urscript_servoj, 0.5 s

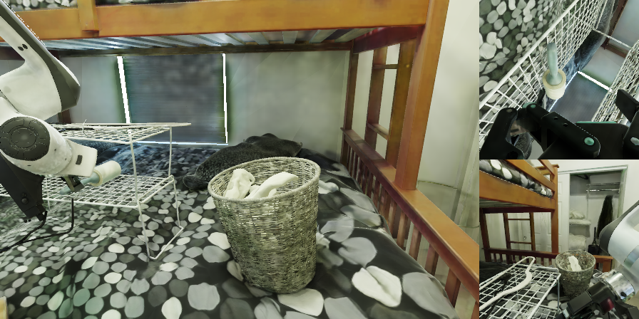R joints 52 -18 -8 -161 129 145 -87, 288 390 278, 20 88 -43, -32 48 82, 89. Camera 219 -467 524, 58 76 -30, 79 -61 -1
servoj([0.9125, -0.3118, -0.1319, -2.8068, 2.2430, 2.5347, -1.5231])
rq_move(0)

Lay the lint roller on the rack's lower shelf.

halt
